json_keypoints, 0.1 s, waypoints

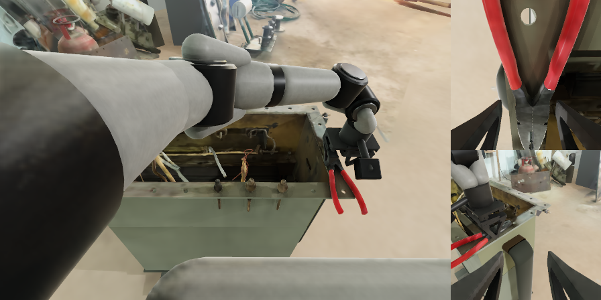R 370 -440 782, 69 71 -17, 72 -70 0, 41. L 441 -226 653, 7 -1 -100, 2 100 -1, 51. Base. Camera 63 59 1086, 70 0 -72, 1 -100 0
{"right": {"points": [287.3, -524.9, 803.0, 348.0, -418.9, 782.5, 391.6, -461.4, 782.3]}, "left": {"points": [433.0, -224.9, 772.7, 441.8, -190.3, 652.8, 440.7, -261.0, 653.2]}, "base": [0.0, 0.0, 0.000]}

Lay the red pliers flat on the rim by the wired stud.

{"right": {"points": [287.6, -524.8, 803.1, 347.0, -418.1, 781.9, 391.8, -461.2, 781.5]}, "left": {"points": [428.7, -222.9, 803.8, 437.4, -186.2, 684.3, 436.6, -258.4, 683.9]}, "base": [0.0, 0.0, -0.001]}
